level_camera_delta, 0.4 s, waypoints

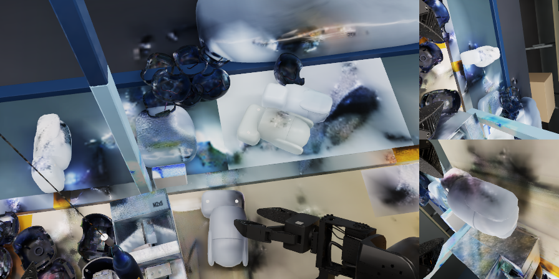R 75 914 249, -80 47 38, -60 -67 -43, 92. L -361 781 137, 10 57 82, 99 1 -13, 92. Camera 1014, 0 90 43, 100 0 0

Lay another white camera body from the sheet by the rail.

R526521541532480469501
